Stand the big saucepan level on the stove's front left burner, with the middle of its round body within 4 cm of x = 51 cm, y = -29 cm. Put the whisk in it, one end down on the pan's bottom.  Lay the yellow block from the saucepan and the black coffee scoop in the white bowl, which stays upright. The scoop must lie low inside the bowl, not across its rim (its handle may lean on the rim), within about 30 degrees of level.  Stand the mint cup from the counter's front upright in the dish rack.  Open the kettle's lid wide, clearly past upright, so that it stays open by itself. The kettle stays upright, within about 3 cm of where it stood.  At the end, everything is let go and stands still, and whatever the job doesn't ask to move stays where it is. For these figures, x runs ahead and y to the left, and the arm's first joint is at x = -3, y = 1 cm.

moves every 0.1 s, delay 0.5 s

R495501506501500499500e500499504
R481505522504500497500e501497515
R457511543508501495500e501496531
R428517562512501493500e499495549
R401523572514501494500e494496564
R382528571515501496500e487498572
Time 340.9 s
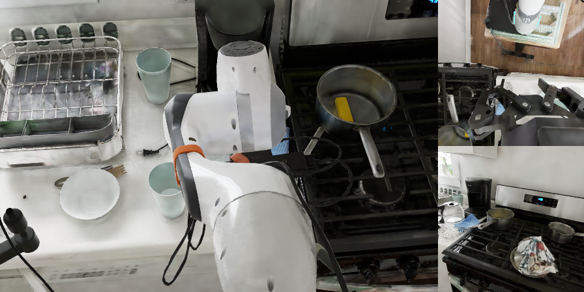C555 R517744380509596474401506486088e513650282

R413522551510502497500e488500557
R414522541509502500500e484503553
R422519533509503501500e484505545
R434514526508502502500e486505535
R456509516505502501500e490504524
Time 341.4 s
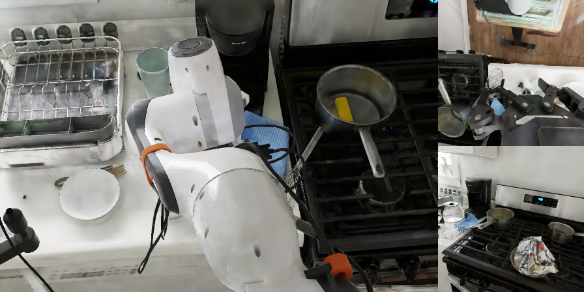C555 R491749398514599490402512487088e512649292

R479504511
R495500509
R501498508
R501498506
R501498505
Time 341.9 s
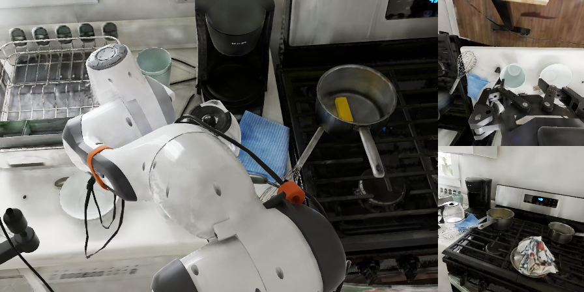C555 R461757408512599500401512488088e508650307

R500499504
R500500503
hold
hold
hold
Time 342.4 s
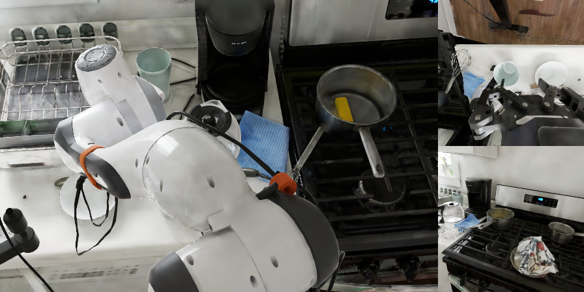C555 R460757409512599501401512490088e507650309

hold
hold
hold
hold
hold
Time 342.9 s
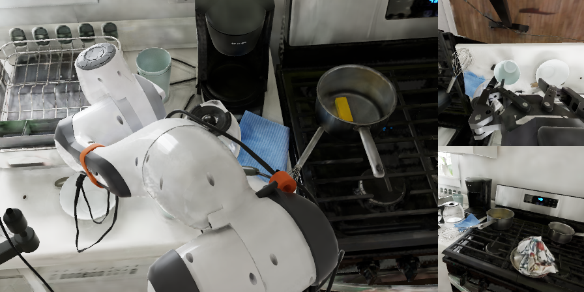C555 R460757410512599501401512490088e507650310

R501503499500500500474
R501506499500500500474
R501509498500500500476
R502511498500500500486
R502513497
R502513497
R503513497
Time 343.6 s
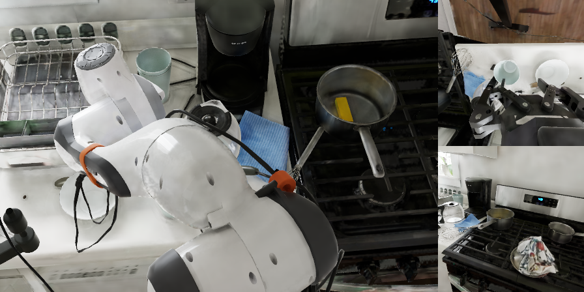C555 R460757410512599501401512490076e507650310

R503513496
R503511496
R503511496500500500478
R503511496500500500478
R503512497501500500481
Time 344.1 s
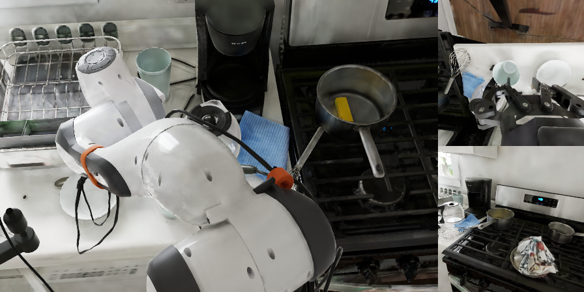C555 R460760410512599501401512490062e506650311

R503513497501500500491
R503514496
R503513496
R503513496
R503510497
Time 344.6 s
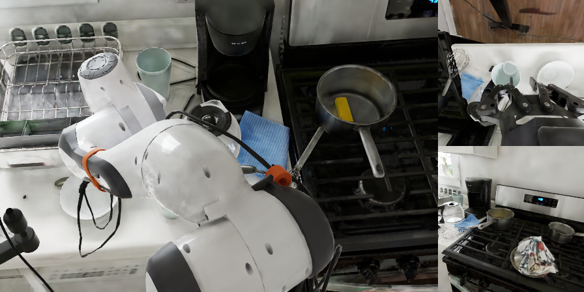C555 R461764410513599500401513490040e506651312

R503510497
R503510497
R504511497
R504512497
R504510497
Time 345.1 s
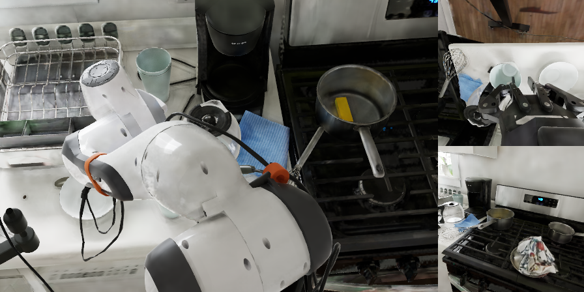C555 R461767409513599501401513490040e506651314

R503507497
R502504497
R502502498
R502502498
R502502497
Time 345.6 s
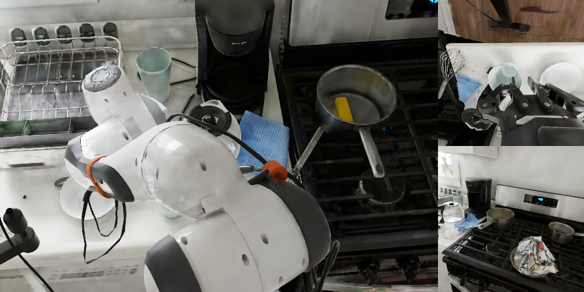C555 R461770409513599501401513490040e505651315

R503501498
R502500498
R502498499
R502498500
R502497500
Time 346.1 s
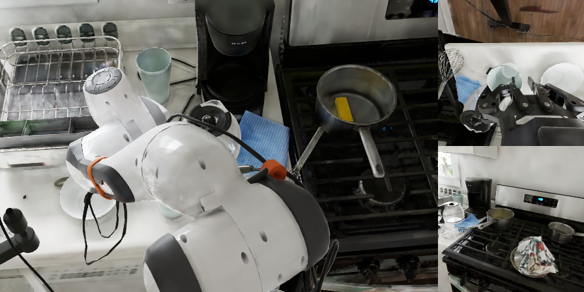C555 R461771409513599501401513490040e505651315

R502497500
R501498499
R501498499
hold
hold
hold
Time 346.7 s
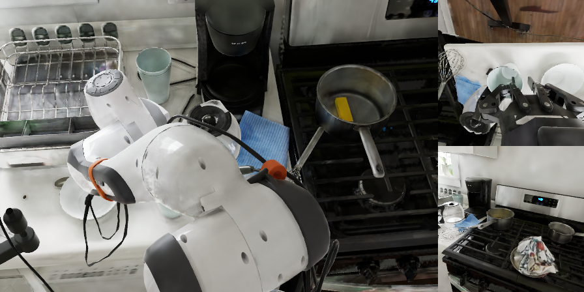C555 R462772409513599501401513490040e505651315

hold
hold
R499500499499499500460
R499500500499499500460
R500500500499500500463
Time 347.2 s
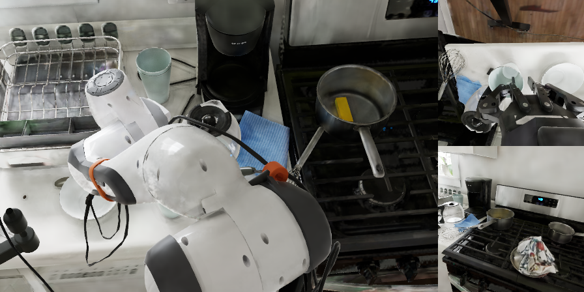C555 R462771409512599501401513491040e506651314

R500500500499500500473
R500500500499500500483
R500500500499500500493
hold
hold
hold
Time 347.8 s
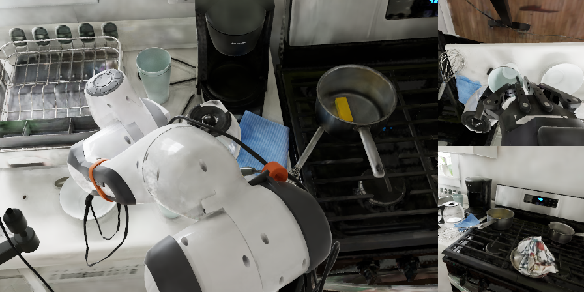C555 R462771409513599501401513491008e506651314

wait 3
R498500501
R498484501
R498469501
R498448501
R499432499
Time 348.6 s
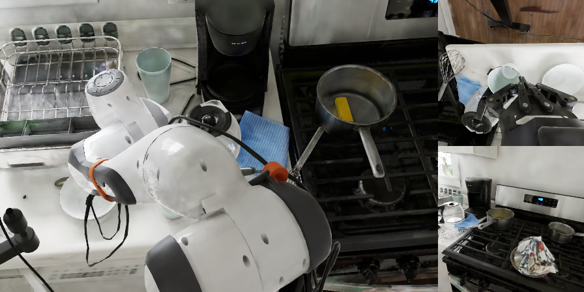C555 R462771409513599501401513490004e506651314

R500422498
R500419496
R500420496
R499423497
R499447498
R498471499
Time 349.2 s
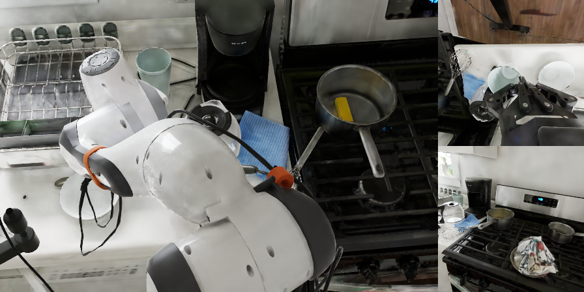C555 R462756410513599500401513490004e507650310

R498491500
R499501500
R499503500
R498503501
R498503501
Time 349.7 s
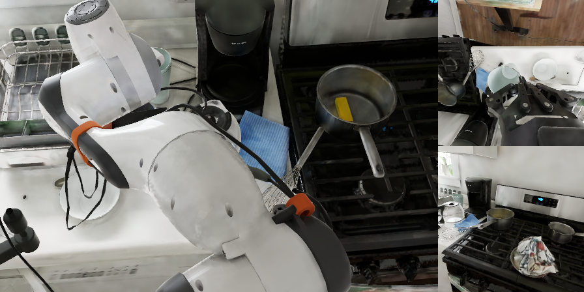C555 R462730409513599501401513490004e509649303

R498502501
R499501501
hold
hold
hold
hold
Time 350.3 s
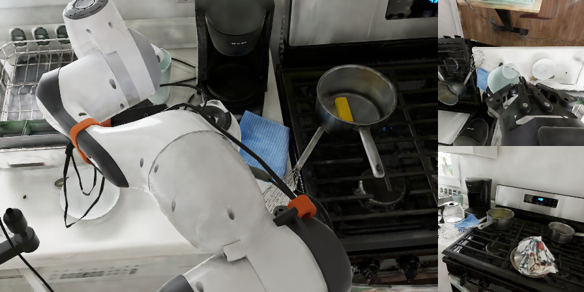C555 R462730409513599500401513490004e509649302

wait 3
R498500502501499500496e500500500
R495499504501496500496e498500503
R490498508501491499496e496501508
R484496513500485498496e492502515
R477495519500478497496e489503523
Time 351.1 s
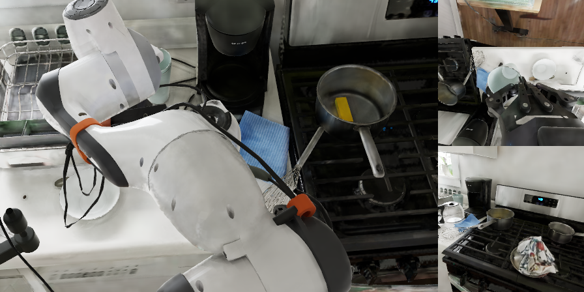C555 R462730409513599500401513490004e509649303

R471495525499473495496e485505530
R466496529499468494496e482508537
R461496532498464493496e479510543
R456496534497461493496e477513547
R453496535497458493496e476516550
